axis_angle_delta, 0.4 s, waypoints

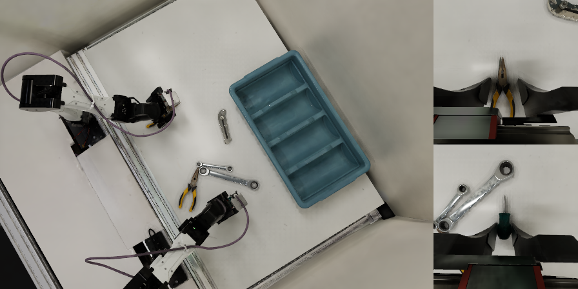R 295 -246 24, 69 2 -72, 4 -100 0, 34. L 289 175 19, 71 -3 -70, -4 -100 0, 70. Camera 294 -176 1340, 6 10 -99, 85 -52 0

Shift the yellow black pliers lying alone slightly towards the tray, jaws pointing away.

right position: 0.1 -0.2 0.0; rotation: -0.26 -0.15 -0.95 1.0; gripper: 0.0
left position: -0.5 0.3 -0.6; rotation: 0.52 0.78 0.34 1.5; gripper: 6.9
